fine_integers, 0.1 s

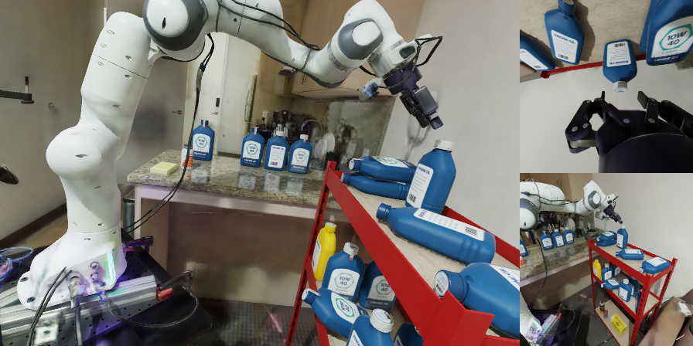R 579 -556 346, 29 -63 -72, 90 43 -1, 73. Camera -196 -661 342, 75 61 -27, 66 -74 15
57906,-55585,34571,13033,20674,-5440,7344

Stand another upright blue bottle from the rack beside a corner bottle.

59868,-58524,31623,12916,20548,-5367,7372
